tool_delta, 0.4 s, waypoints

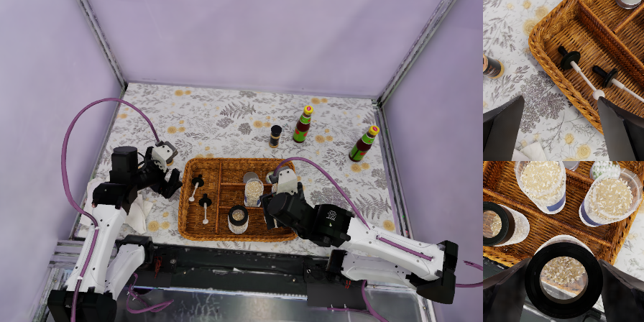R 121 807 293, -27 69 67, 93 1 37, 66. L -204 819 402, 56 58 59, 73 -1 -68, 75. Camera 990, 2 87 49, 100 -2 0

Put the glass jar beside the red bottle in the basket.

R479503514498498500459 L500500500500500500501
